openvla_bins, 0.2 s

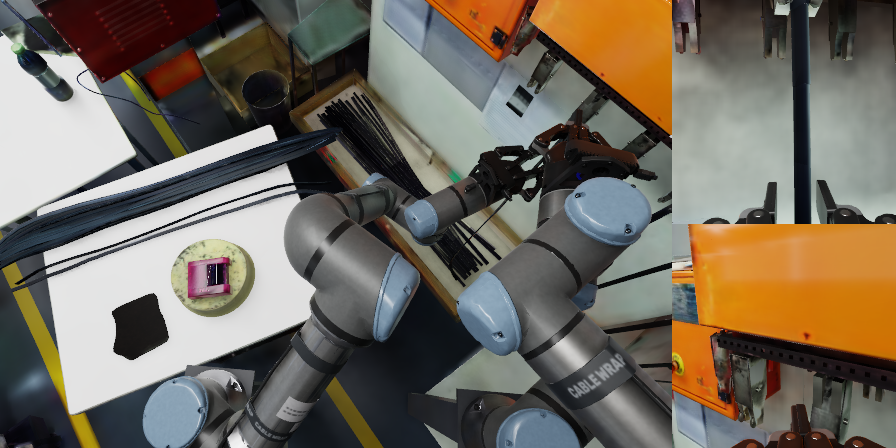R 391 -172 652, 32 -84 43, 95 29 -15, 0. L 449 -142 854, 90 -44 5, 43 84 -34, 30. Camera 1071, -4 -36 -93

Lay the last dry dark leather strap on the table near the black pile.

128 128 128 128 128 128 0 128 128 128 128 128 128 1
